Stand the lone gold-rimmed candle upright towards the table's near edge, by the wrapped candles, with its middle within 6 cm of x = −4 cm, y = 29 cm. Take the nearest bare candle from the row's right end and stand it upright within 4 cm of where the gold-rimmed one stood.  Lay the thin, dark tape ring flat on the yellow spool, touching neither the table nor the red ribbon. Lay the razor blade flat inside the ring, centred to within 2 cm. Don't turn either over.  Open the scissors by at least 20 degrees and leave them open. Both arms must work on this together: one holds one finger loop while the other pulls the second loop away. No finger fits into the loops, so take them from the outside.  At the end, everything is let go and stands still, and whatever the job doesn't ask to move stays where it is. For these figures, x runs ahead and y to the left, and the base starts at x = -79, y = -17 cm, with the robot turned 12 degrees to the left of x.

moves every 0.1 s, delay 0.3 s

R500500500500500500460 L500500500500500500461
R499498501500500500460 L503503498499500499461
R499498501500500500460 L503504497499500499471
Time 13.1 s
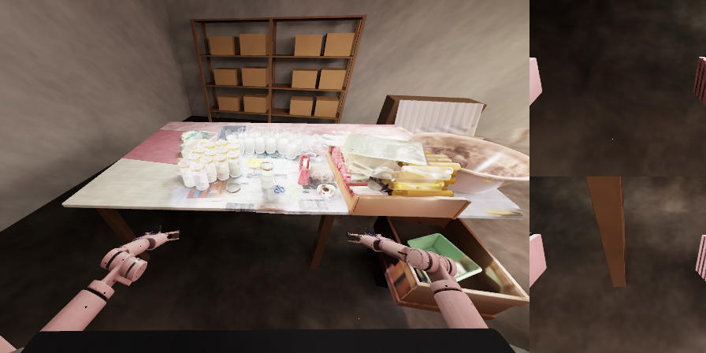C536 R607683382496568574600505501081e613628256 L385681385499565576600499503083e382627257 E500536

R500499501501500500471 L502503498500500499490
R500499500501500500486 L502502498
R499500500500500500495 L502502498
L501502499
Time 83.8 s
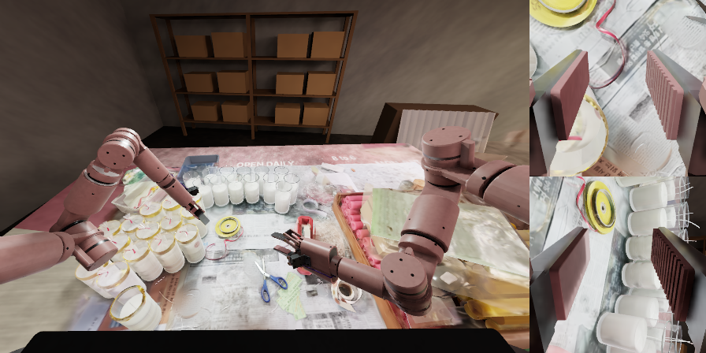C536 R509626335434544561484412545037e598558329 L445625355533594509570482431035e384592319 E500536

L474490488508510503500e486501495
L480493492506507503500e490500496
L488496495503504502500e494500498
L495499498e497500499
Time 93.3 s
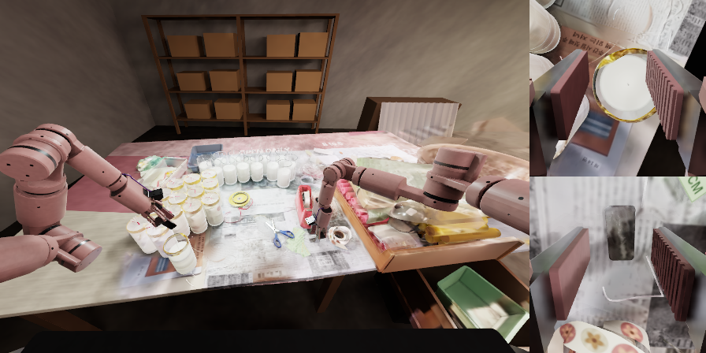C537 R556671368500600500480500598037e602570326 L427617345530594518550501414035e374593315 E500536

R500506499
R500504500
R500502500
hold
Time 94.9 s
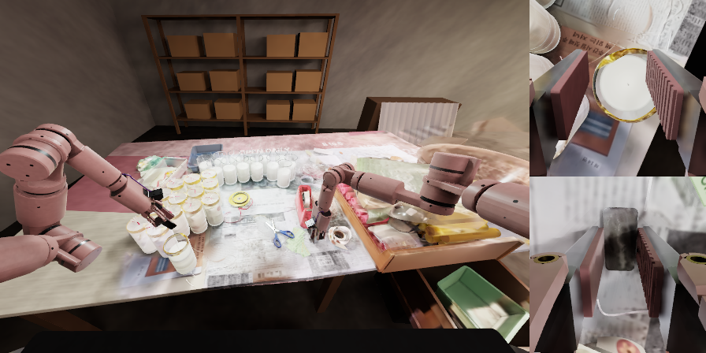C537 R556675368499600500477500597019e601573325 L427617345530594518550501414035e374593315 E500536

R500498500
R500497500500500500507
R500495500
R500492500
R500489500500497500500
R500488501500494500500
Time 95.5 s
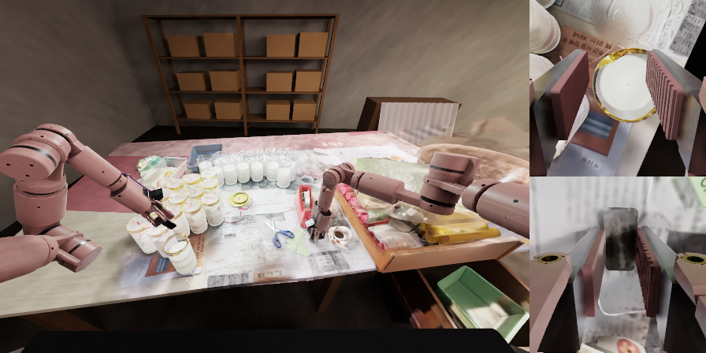C537 R556675368499600500477500597018e601572325 L427617345530594518550501414035e374593315 E500536

R500487501500490500500
R500487500500487500500
R500487501500487500500
R500487501500487500500
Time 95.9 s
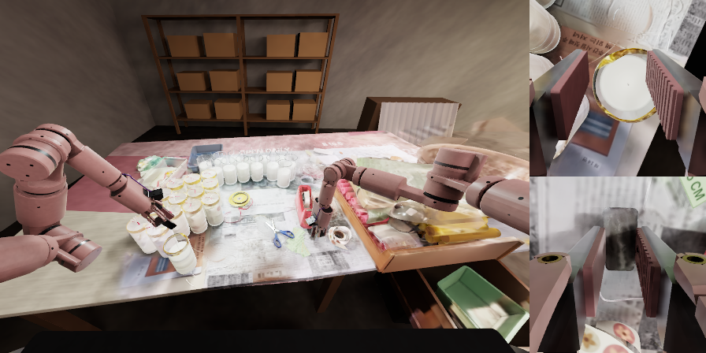C537 R556670368500600500470500596018e603570326 L427617345530594518550501414035e374593315 E500536

R500487501500486500500
R500487500500486500500
R500489500500489500500
R501492501500492500500
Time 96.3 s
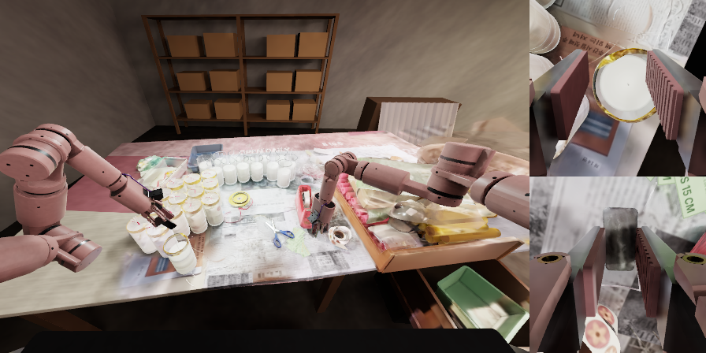C537 R556664368500600499451500587018e604567327 L427617345530594518550501414035e374593315 E500536

R500496501501496500500
hold
hold
hold
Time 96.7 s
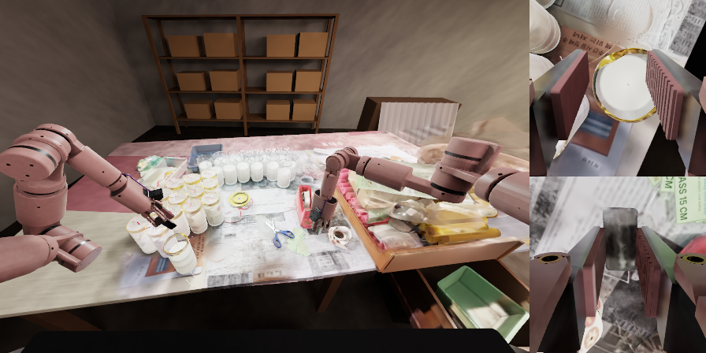C537 R556660368500600499439500579018e604565327 L427617345530594518550501414035e374593315 E500536

hold
B499503505
B500506511
B500509515
B501511516
B502511519
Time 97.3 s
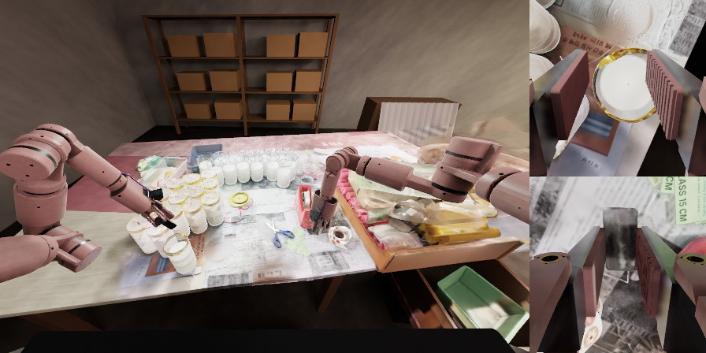C537 R556660368500600500438500579018e604565328 L427617345530594518550501414035e373593315 E500536

B502511520
B502511520
B502511520
B503512520
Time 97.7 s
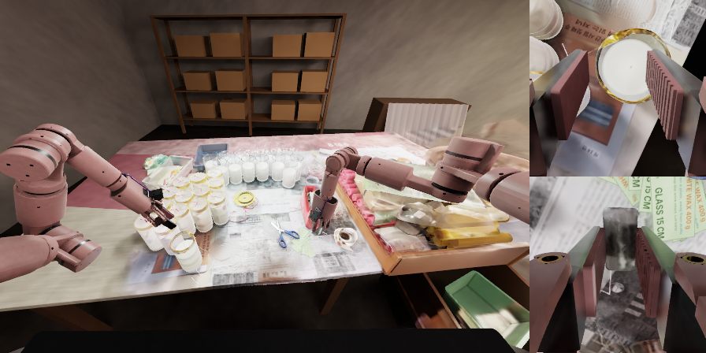C538 R553661369500600500437500577018e603566329 L425618344529594519552501415035e372594313 E500536

B503512519
B503512519
B503511519
B502511520
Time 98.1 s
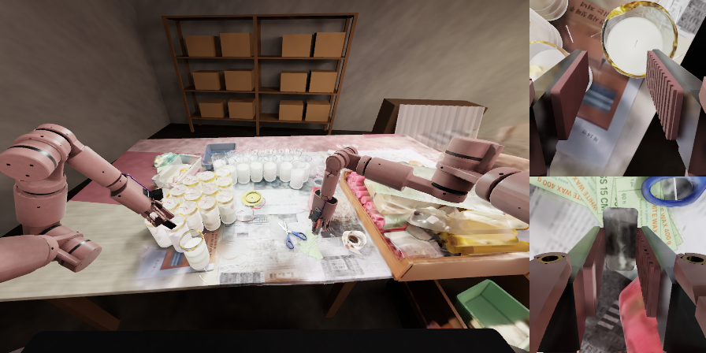C537 R551657368500600500437500578018e601562328 L423614343529594518552501415035e370590312 E500536

B507508520
B512505520
B516502519
B519500519
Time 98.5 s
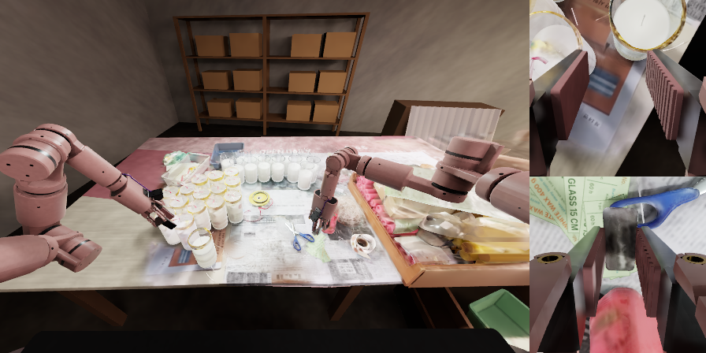C537 R553660366500600500437500578018e603565326 L425617341529594518552501414035e372593311 E500536

B520499519
B520499519
B520498519
B520498519
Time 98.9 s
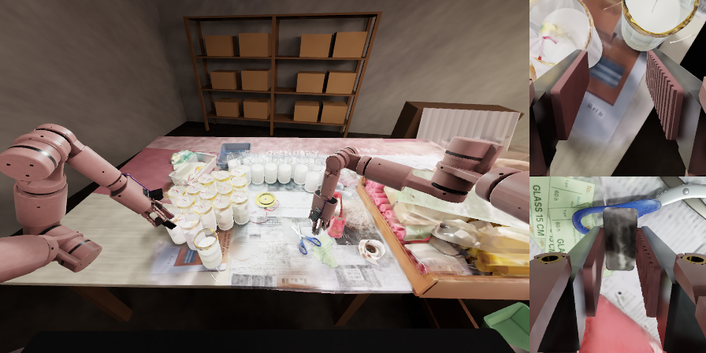C536 R558659371500600500437500578018e607563331 L430615347529594518551501414035e376591316 E500536

B520498519
B520498519
B520498519
B520498519
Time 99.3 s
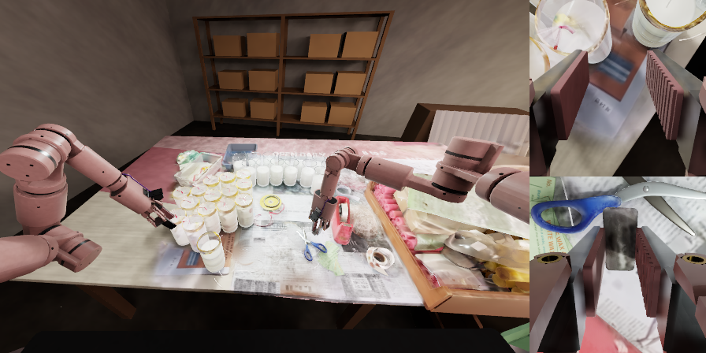C537 R554658368500600500437500578018e603563328 L426615344529594518551501414035e372591314 E500536

B519498519
B519498519
B519498519
B519498519
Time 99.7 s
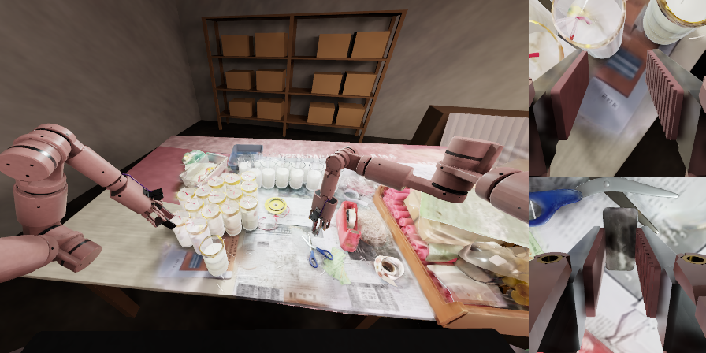C537 R551662372500600500438500578018e600566332 L423619349529594518551501414035e369595318 E500536

B520498519
B520498519
B520498519
B520498519
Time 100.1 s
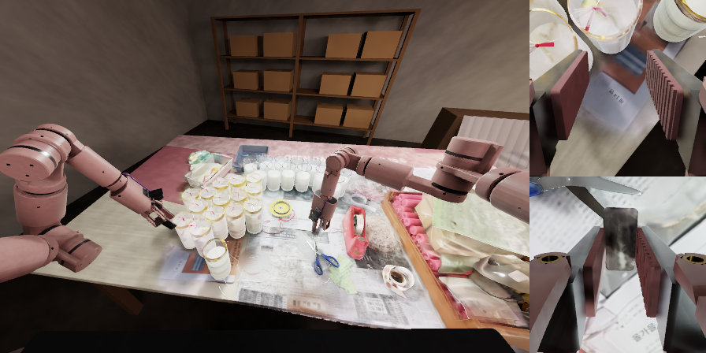C537 R552657367500600500438500578018e601562327 L424614344529594518551501414035e370590313 E500536

B519498519
B519498519
B519499519
B520499519
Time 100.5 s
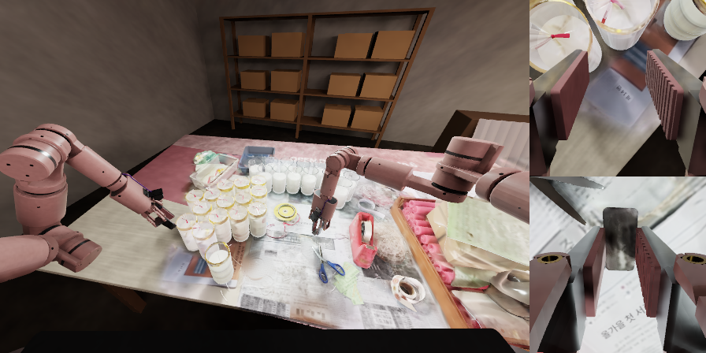C537 R552665371500600500438500578018e601570331 L423622347529594518551501414035e370598317 E500536

B520499519
B520499519
B520500520
B520500520
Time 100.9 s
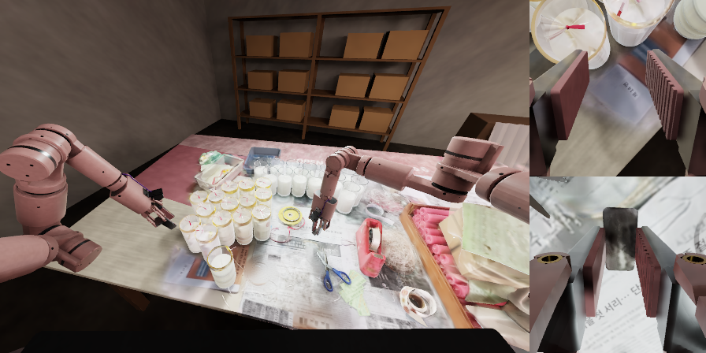C536 R556662365500600500438500578018e605566325 L428618342529594518551501414035e374594311 E500536

B520500519
B520500519
B520499519
B520499519
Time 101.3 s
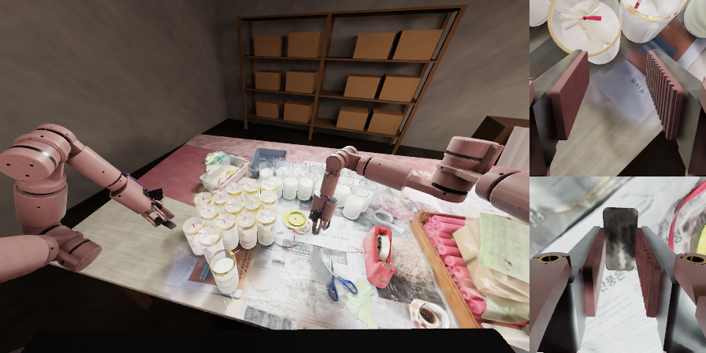C537 R554659368500600500438500578018e603564328 L425616345529594518551501414035e372592315 E500536

B520499519
B520500519
B520500519
B519500519
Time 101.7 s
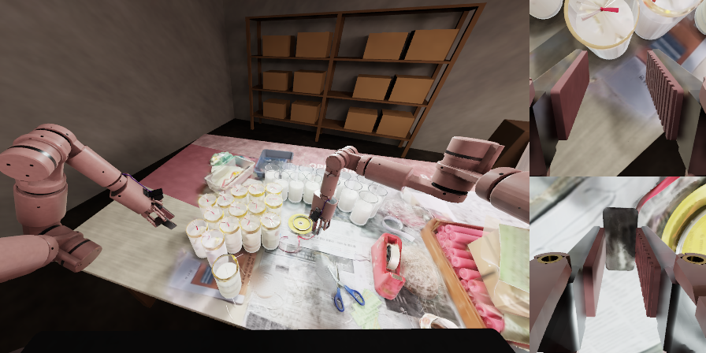C537 R555662368500600500438500578018e604566328 L427618345529594518551501414035e373594314 E500536

B519499519
B519499519
B520499519
B520499519
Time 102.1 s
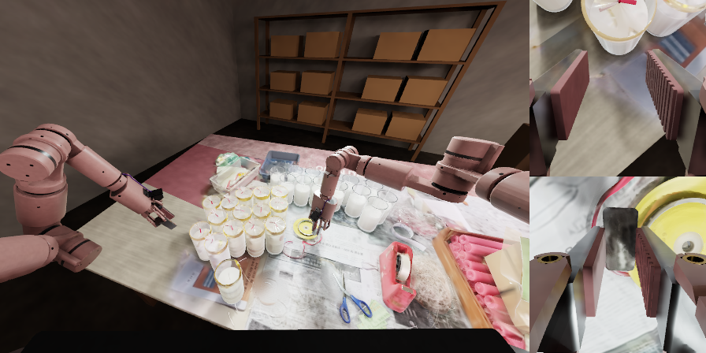C537 R554662368500600500438500579018e603567327 L425619345530594518550501414035e372595315 E500536

B515500514
B510500509
B505501505
hold
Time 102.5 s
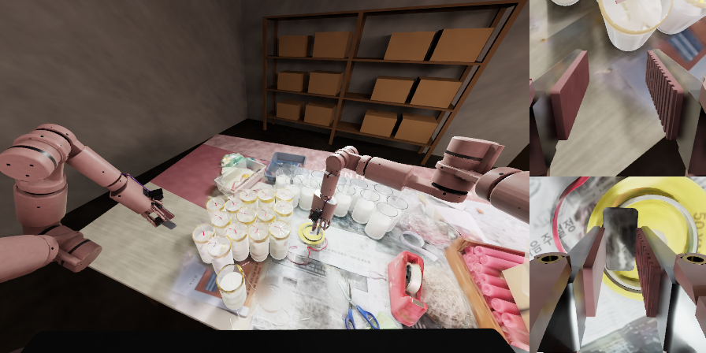C536 R554662371500600500438500578018e603567330 L425619347529594518551501414035e372595317 E500536

hold
hold
hold
hold
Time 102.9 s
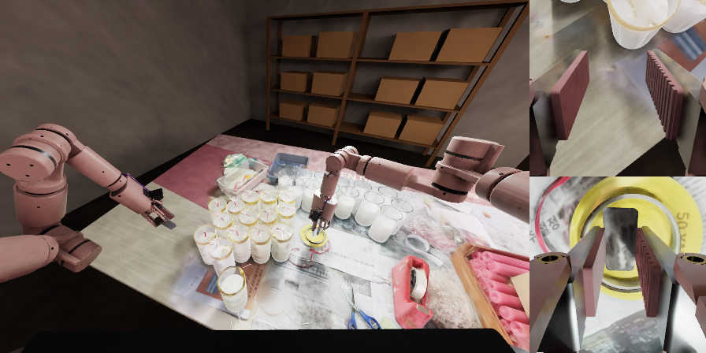C537 R551664367500600500437500578018e601568327 L423621342529594518552501415035e370597311 E500536

R501503501
R502505502
R502508504
R503510505
R503511504
R503511504
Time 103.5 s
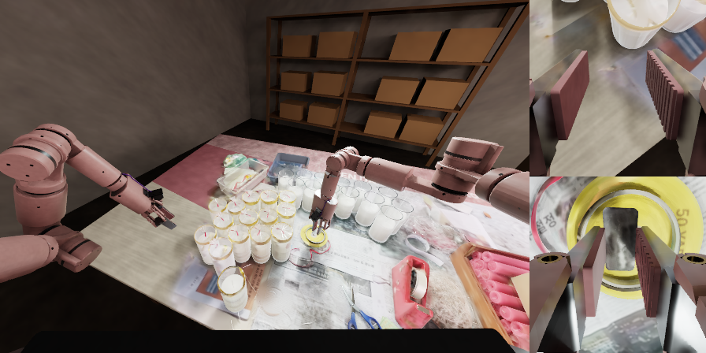C537 R552665368500600500437500578018e600569327 L423621342529594518552501414035e370597311 E500536

R503510504
R503510505
R502511504
R501512502499500500500
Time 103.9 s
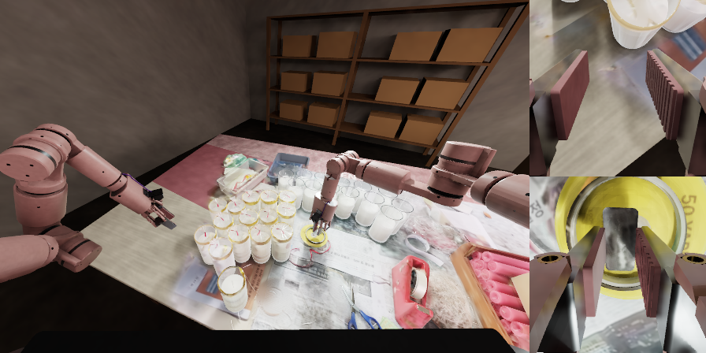C537 R554670371500600500437500578018e599571327 L423621342529594518552501414035e370597311 E500536

R501511501
R500510500
R500507499
R500504499
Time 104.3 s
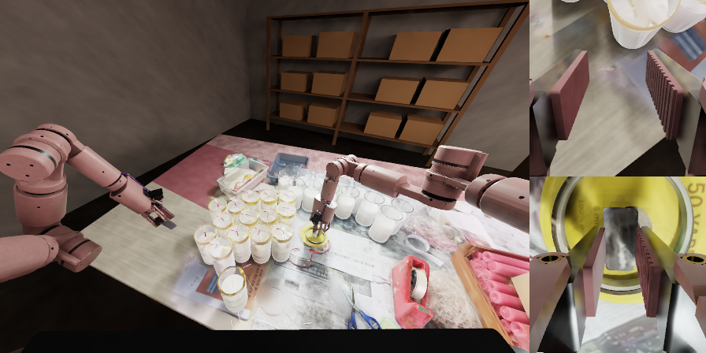C537 R555674372500600500437500578018e596573326 L423621342529594518552501414035e370597311 E500536

R500502500
hold
R500500500500500500514
R500500500500500500509
